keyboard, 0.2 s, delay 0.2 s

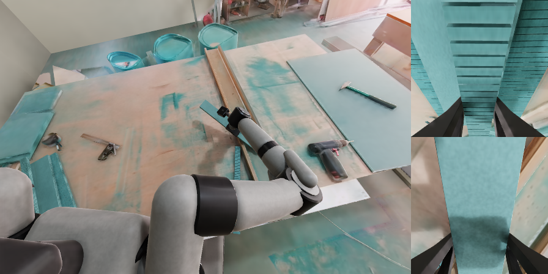R 94 658 459, -6 94 33, 66 -21 72, 50. L -894 664 185, -20 95 23, -77 0 -64, 28. Camera 733, -7 84 53, 100 9 0

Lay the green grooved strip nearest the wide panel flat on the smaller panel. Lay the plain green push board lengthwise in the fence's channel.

R> d10 e4 j2 x15 L> a1 f2 s2 x15
